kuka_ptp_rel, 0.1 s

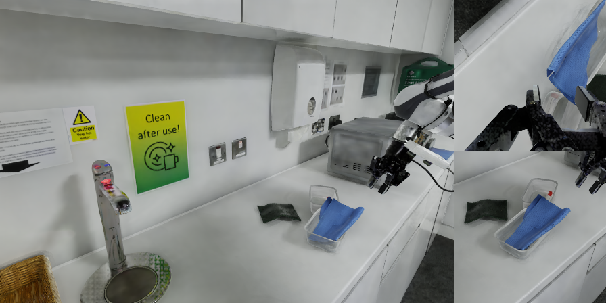R joints -32 -7 -5 -128 30 113 -17, 446 -207 153, 23 40 -89, 51 73 46, 45. Camera 143 647 523, 76 -58 -30, -61 -79 -1

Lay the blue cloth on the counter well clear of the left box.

PTP_REL {A1 0.09, A2 0.14, A3 0.15, A4 0.16, A5 -0.29, A6 -0.03, A7 0.11}
GRIP(44.2)
